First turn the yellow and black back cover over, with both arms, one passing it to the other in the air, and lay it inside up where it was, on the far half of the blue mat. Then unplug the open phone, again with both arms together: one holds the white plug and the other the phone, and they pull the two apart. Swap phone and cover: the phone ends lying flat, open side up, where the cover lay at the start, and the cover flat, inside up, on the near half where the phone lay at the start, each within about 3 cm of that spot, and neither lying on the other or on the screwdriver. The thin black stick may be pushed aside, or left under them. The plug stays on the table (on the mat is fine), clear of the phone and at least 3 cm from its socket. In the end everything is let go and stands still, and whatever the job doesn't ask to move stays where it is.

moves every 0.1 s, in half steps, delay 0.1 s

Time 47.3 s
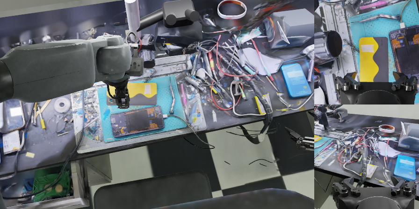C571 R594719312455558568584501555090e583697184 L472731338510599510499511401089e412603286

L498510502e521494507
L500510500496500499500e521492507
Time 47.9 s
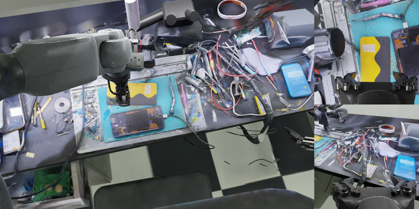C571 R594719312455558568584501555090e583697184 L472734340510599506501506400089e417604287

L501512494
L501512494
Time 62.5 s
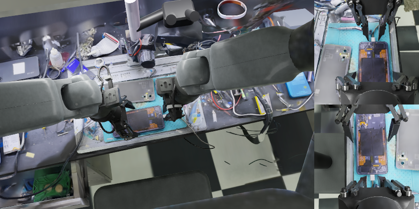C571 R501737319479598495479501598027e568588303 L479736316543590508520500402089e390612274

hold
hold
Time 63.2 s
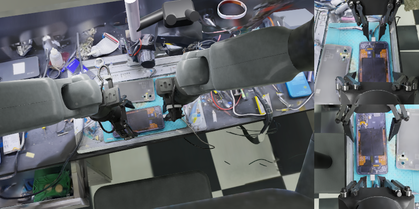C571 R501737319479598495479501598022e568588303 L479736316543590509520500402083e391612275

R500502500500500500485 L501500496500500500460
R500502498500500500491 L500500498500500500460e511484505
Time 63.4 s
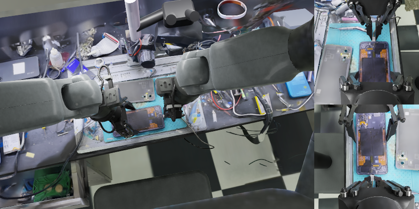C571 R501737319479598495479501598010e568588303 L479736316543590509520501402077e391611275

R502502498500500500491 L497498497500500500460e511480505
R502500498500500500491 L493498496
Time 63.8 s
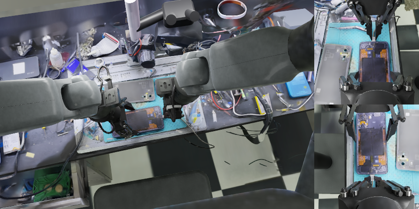C571 R500737319478597495478501598010e568588303 L479736316543590509519501402077e392609275

R513500505 L478498497
R517502506 L474498496
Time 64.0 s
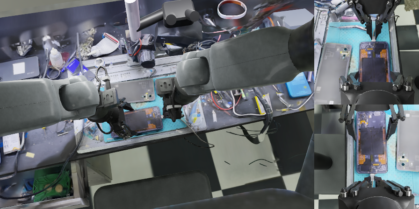C571 R502737319479598495479501598010e568588303 L476736316542590509520501402077e390609274

R507498504 L483496494e497484493
R505498503 L489496494e501484496
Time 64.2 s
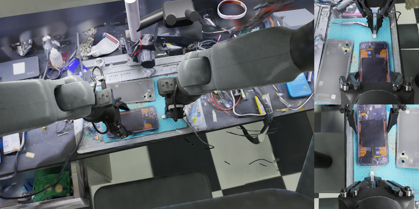C571 R502737319479598495479501598010e569588303 L474736315542590510520501402077e390608273

R504498501 L495498495
L501498494
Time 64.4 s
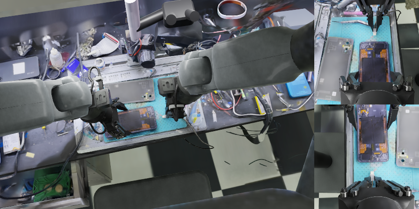C571 R502737319479598495479501598010e569588303 L473735315542590510520501402077e390607272

L501500496
hold
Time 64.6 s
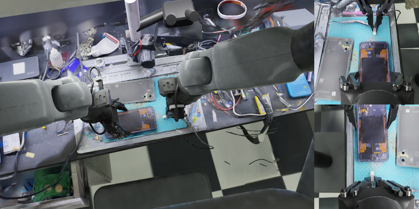C571 R503737319479598495479501598010e569588303 L473735315542590509520501402077e390607272

hold
hold
hold
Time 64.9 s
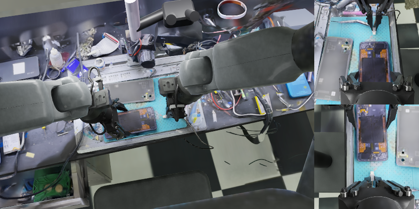C571 R503737319479598495479501598010e569588303 L473735315542590509520501402077e390607272

hold
R500500502500500500540 L497490497
R500500502500500500540 L491480496
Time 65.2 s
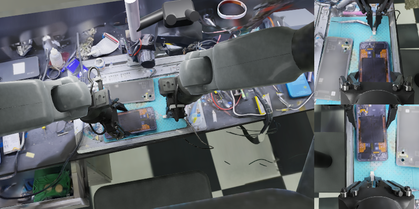C571 R503737319479598495479501598018e569588303 L473735315543590509520501402077e389606272

R496486501500500500540 L480468496
R494472499500500500540 L473460494
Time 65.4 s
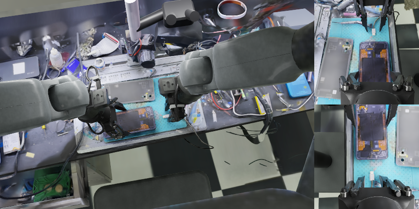C571 R503737319479598495479501598049e569587302 L471732314543590509520500402077e388604270

R480460500502500500540 L457456493500502500490
R469454501502502500528 L445454490
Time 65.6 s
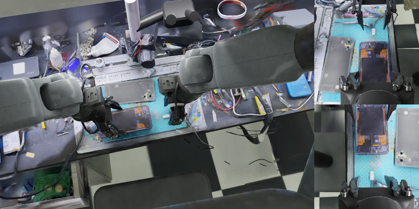C571 R502734319479598495479501598070e569586301 L469728314543590509519500402077e386601267

R447466509504502501513 L433466489502504500490
R433482516506502501500 L427478488502508500490
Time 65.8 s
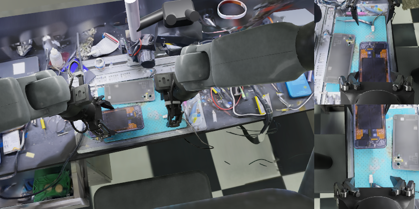C571 R499730320479598496481500598088e568584300 L462724313543590508518500402077e382598261

R411496523508504502500 L427488486500506502490
R398504527508506502500 L432490491500504500490
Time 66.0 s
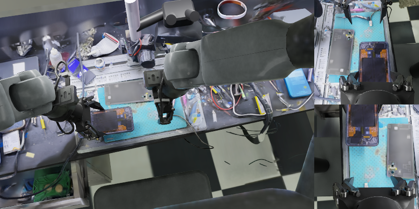C571 R490728323479598500483496599090e562584302 L453722310543590506514500401077e378596255

R404510538508504502500 L444492494500504500490
R416514547508504502500 L452496496
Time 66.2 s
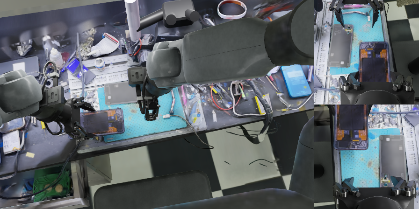C571 R482728326478598503485494599090e557586303 L449721309543590506513500401077e377596252

R438516548506504501500 L467496499500502500490e483506476
R452516543504502501500 L476496499e486508481
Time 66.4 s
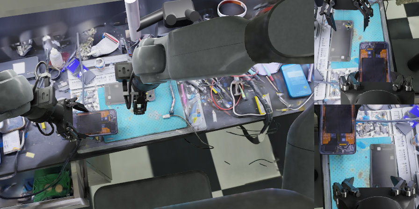C571 R473730333478597507487490599090e550589305 L444720309543590505512500401077e375596249

R468512532 L489498504
R475508521502502500500 L495498503
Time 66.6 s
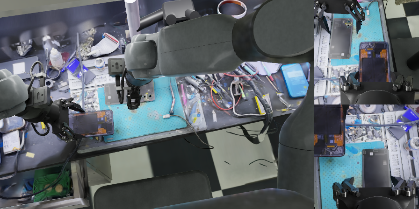C571 R470731337478597508488489599090e547591306 L443720309543590505512500401077e374596248

R486506509
R492504498
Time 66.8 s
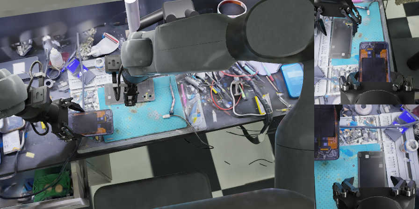C571 R469731338478597509488489599090e546592307 L442720309543590505512500401077e374596248

R497502495
R497502497
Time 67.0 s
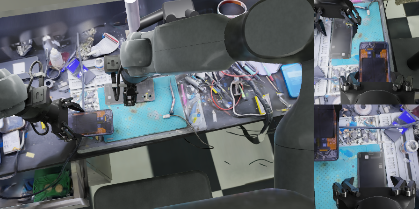C571 R469732338478597509489489599090e546592307 L442720309543590505512500401077e374596248

R497502497
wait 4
R500504500496500499500
R500508502492498498500
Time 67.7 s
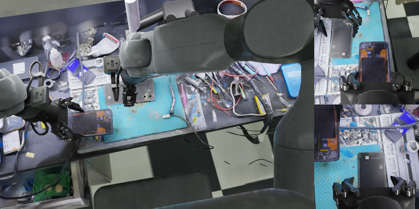C571 R468732337478597507489490599090e545593307 L442720309543590505512500401077e374596248

R501512506490498498500
R502516509490500500500
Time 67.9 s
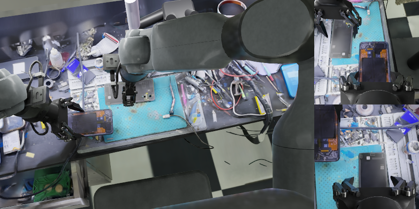C571 R468733338479598503488494599090e545594307 L442720309543590505512500401077e374596248

R502522509494500501500e504528511
R503526505e506530511
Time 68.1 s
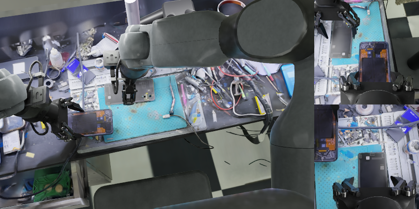C571 R468734338478598501487496599090e544596308 L442720309543590505512500401077e374596248

R502522498
R502516500
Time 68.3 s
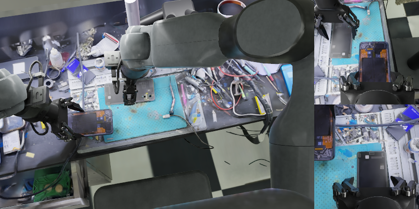C571 R469737338478598500487497599090e545599309 L442720309543590505512500401077e374596248

R502508502
hold
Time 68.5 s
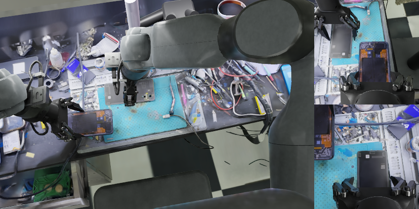C571 R469738338479598500488497599090e545599309 L442720309543590505512500401077e374596248

hold
hold
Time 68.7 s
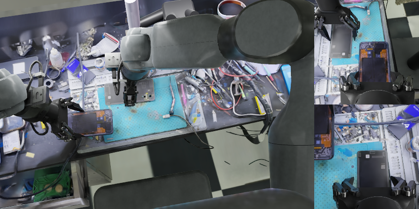C571 R469738338478598500488497599090e545600310 L442720309543590505512500401077e374596248

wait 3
R502500502498500500493
R500502502498500500493
R500502502500500500486
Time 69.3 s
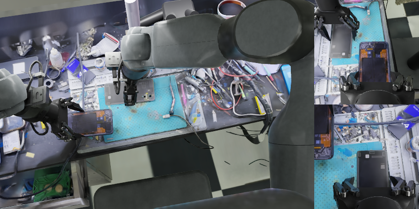C571 R469738339478598500488497599085e545600310 L442720309543590505512500401077e374596248

R501504496500500500486
R502488490500500498486
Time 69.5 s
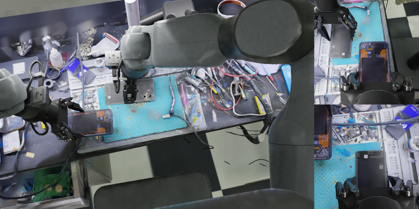C571 R468737339478598500488497599077e545599309 L442720309543590505512500401077e374596248

R503474488502500498487
R502462474502498500488e524474491
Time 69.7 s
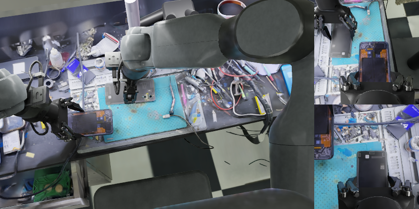C571 R469737338479598501488497599076e545598309 L442720309543590505512500401077e374596248

R502458464502496502493e529470490
R505472438498494502493 L499502512502500500490
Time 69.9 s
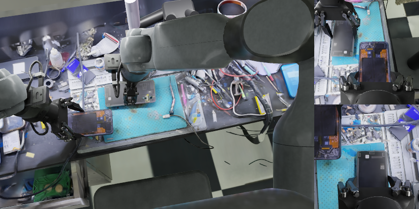C571 R469732334478598501486496599075e548595308 L442720309543590505512500401077e374596248

R509484420494492499493 L500504527504502501490
R510494418494492499490 L502508548508502502490
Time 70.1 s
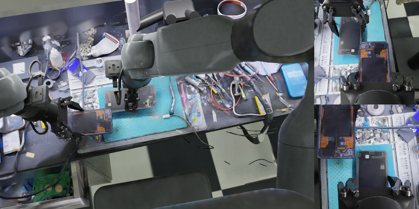C571 R471731326479598499484497599075e550593307 L442720311543590506511501401077e374597249

R507498430496492499490 L500510564510500502490
R507512448496494499490 L498510565510500502490
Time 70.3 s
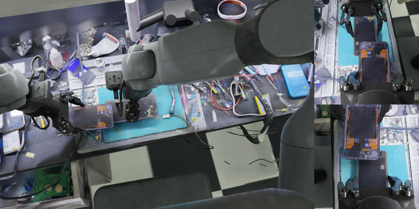C571 R471731320479598498482498598075e550592307 L442721315543590507511503401077e376597251

R504526464 L499508561510500500490
R501530478 L500506545508500500490
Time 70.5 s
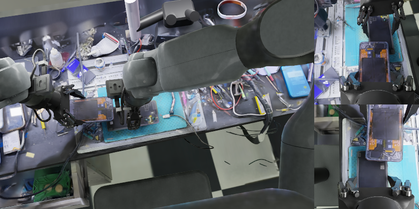C571 R472734316479598497480498598075e550593307 L442722323543590511510507401077e377598255

R501526484 L499504533
R501512494e487502501 L502502519
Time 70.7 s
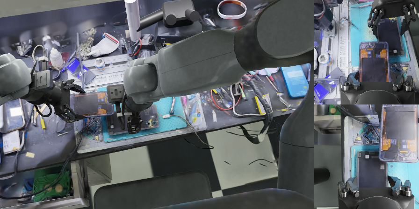C571 R472736314479598497480499598075e550595308 L441723326542590512510509401077e378599256

R500504498e490496498 L502500509
L504500501
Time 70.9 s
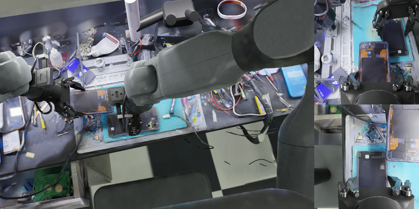C571 R472737313479598496480500598075e549595308 L441723327542590513511509401077e378599257

R497498503 L504500501
R497498503 L504500501
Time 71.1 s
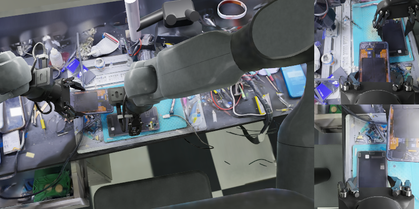C571 R472737313479598496480500598075e549595308 L441723327542590513511509401077e378599257

L504500501
hold
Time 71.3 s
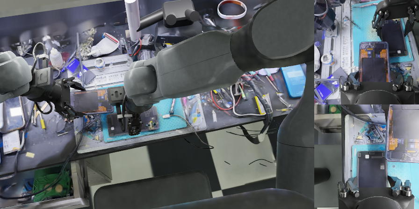C571 R472737314479598496480499598075e549595308 L441723327542590512510509401077e378599257

hold
hold
R500498500498500500516
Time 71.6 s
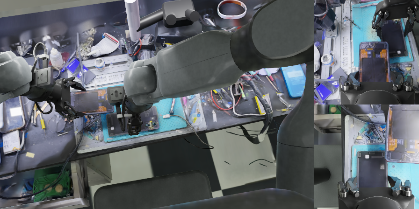C571 R472737314479598496480500598075e549594308 L442723327542590512510509401077e378599257

R502498500498500500516
R507488504500500500512
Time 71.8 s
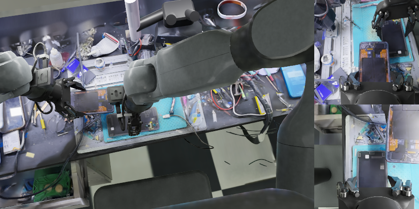C571 R472737314479598495480500598087e549594308 L442723327542590513511509401077e378599257

R514476503
R534462503499500504500 L513502505
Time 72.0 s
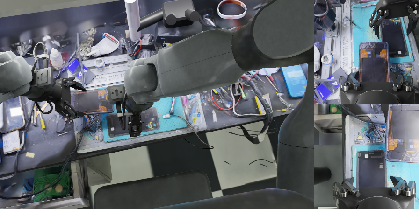C571 R473735314479598495480500598090e551592307 L442723327542590513511509401077e379599257

R550454505498500508500 L526504510
R577452505497502516500 L543508518
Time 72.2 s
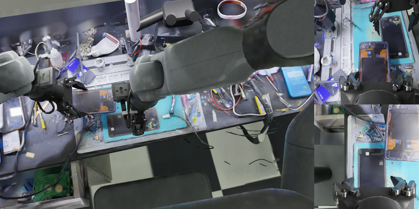C571 R476732314477597495479500598090e555590306 L444723327543590513511509401077e379599258

R591454504495502521500 L556512525498500502490
R600460502493504521500e644484450 L572514528
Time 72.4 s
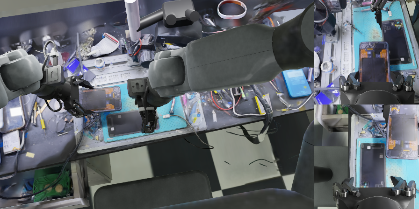C571 R486726314469595493478500597090e570587301 L451724330542590512510508401077e383600264

R594462502493506521500 L579514534498500500490
R577468503494506519500 L573514530
